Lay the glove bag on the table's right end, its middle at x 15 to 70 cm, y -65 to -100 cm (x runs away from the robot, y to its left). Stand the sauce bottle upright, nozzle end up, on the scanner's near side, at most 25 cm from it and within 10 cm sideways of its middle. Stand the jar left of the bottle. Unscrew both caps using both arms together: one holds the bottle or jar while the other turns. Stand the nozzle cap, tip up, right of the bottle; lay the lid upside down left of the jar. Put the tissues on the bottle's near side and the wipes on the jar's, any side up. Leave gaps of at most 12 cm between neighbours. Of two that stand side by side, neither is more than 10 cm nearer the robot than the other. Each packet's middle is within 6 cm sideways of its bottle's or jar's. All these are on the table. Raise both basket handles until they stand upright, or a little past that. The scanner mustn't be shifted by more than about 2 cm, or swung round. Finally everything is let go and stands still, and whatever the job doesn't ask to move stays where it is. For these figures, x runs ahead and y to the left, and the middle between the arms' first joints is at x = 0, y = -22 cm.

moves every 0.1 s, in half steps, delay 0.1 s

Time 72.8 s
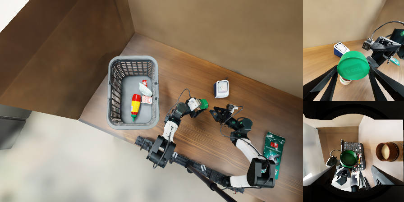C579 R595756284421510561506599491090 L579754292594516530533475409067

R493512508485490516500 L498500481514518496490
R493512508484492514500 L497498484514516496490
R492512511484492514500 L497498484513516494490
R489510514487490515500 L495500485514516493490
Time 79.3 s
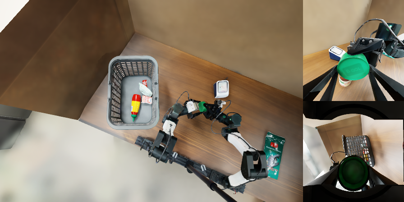C579 R579755289415505553494598482068 L578754288598509520521484404068

L500498500500500500514
R497492495 L497510493
R497486495 L497512493
R497486495 L497512493
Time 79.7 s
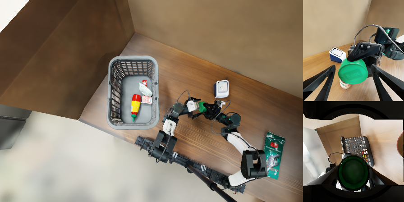C579 R580757289416506554494598479068 L579753289598508520521485403082

R497486495 L471502490
R498488496 L444492484495496503500
R508490498 L445472495486488507500
R519492502505498497490 L464458504478482510500
R522494505505498496490 L477446513476476511500
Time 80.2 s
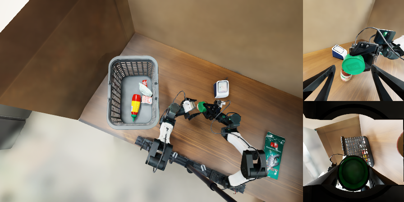C579 R580757289416506553494598479068 L571751287596516522526475407082

R526494508506500495490 L481434529485472510500
R524488509510500493490 L481440531488472508500
R513486509512500492490 L482456528487474506500
R507484510514498491490 L485468525488478503500
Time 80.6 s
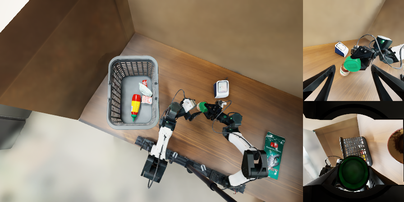C579 R582760289416509554496597476068 L568742288592523531537469413082

R503480512515498490490 L486472522489480501500
R502476513515500490490 L487476519489484501500
R502470513516500492490 L486476518489484501500
R501466515518500491490 L486474518491486500500
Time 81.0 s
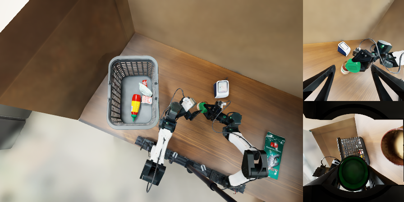C579 R582762288416513553499597476068 L566739289590527535543464417082

R501466517518500491490 L486474518491486500500
R502460519519500493490 L488478517494486501500
R502456519520502495490 L492482515496490500500
R503458516518502496490 L493486514497492499500
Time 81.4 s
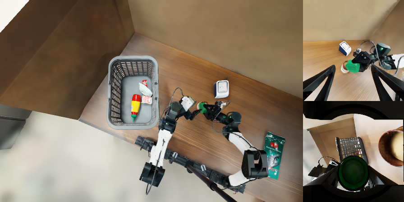C579 R582763288416514553501597476068 L565737290588528538547462420082

R503460516516502497490 L495490513500494500500
R503458516516502497490 L495492513500494500500
R502462514514502498490 L495492513500494500500
R502474508508500498490 L495492513498494501500
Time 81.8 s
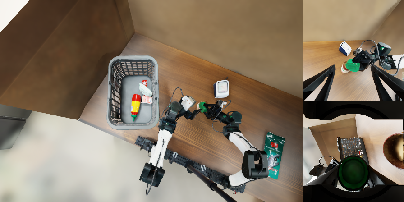C579 R582759290416512553502598482068 L565737290588528538547462421082

R502490504 L496494511
L497498508
L500504504
L499504503
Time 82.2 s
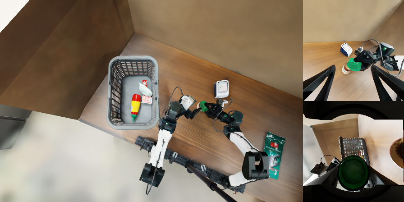C579 R582758290416512553503599483068 L564735291587528540549462421082

L501504502
L501504502
hold
hold
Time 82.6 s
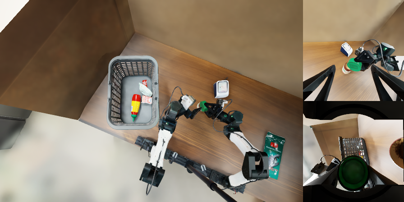C579 R582758290416512553503599483068 L564736292587529540549461422082

hold
hold
R495506503503502492490 L484480508488488499500
R489512505504502485490 L467460515479478497500
R486512507509502478490 L454440529473468490500
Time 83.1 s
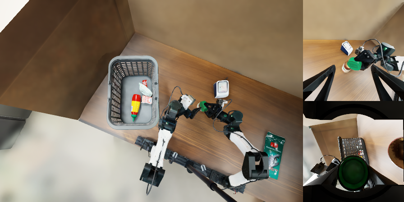C579 R583760290417515554505598480068 L562735292585534541553456428082

R477504508514500473490 L450430535476464487500
R475502507518498472490 L447436538473462484500
R477502508519498471490 L445444539472462482500
R478504510519500469490 L445452539472462482500
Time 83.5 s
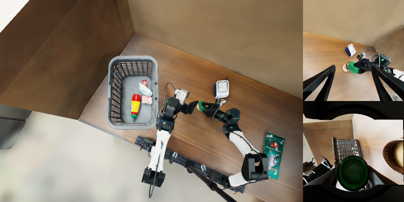C579 R580762291420525554518597482068 L553725299577535553563443447082

R478506510519500469490 L445460537469462481500
R478504510519500469490 L443468534469462481500
R481502511517500470490 L441470530469460481500
R483502510517500470490 L440472524470460483500
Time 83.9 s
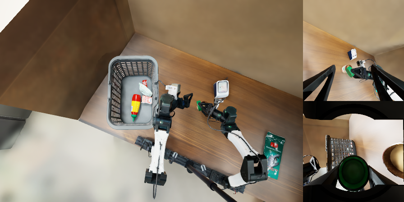C579 R577765292424535555533593486068 L543719304568539562566430471082

R483502510517500470490 L441474521472460482500
R483502510516498468490 L440478517473458484500
R483504510514498469490 L441480515472458482500
R483502510514500469490 L439482511473458484500
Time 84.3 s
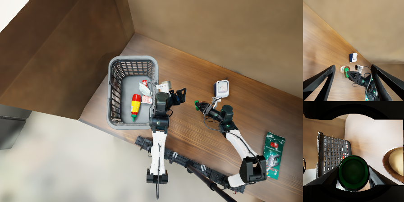C579 R574767293429544555547588490068 L533715306557545569563423498082

R483504510515500471490 L439484511474458483500
R482506509514500469490 L440488509474458483500
R485506510512500470490 L441490506473456484500
R485508510512500470490 L442492503473456484500
